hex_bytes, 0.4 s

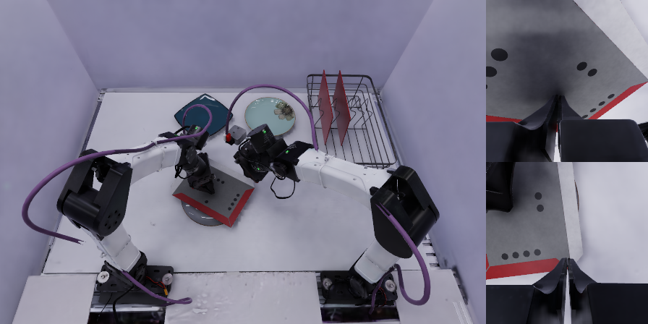R 18 749 422, -51 76 39, 60 -1 80, 0. L -94 813 399, 28 95 12, 92 -30 23, 0. Camera 855, 1 85 52, 100 -1 0

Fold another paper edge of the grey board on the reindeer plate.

8A09C7857B4873394FFFF800800800800800800FFF
